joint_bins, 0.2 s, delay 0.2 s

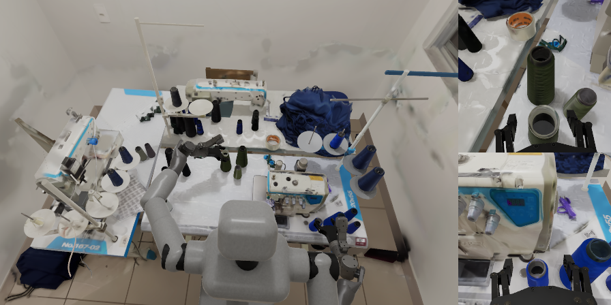R joints -64 7 40 -132 24 15 29, 252 -379 183, 87 8 -49, 10 -100 0, 70. L joints -63 32 73 -48 -44 10 -51, 609 117 154, 32 -74 -59, -91 -40 0, 71. Camera -134 49 1380, 52 3 -85, 7 -100 0

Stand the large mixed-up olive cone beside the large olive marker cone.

128 128 128 128 128 128 128 249 123 139 126 112 126 138 127 249
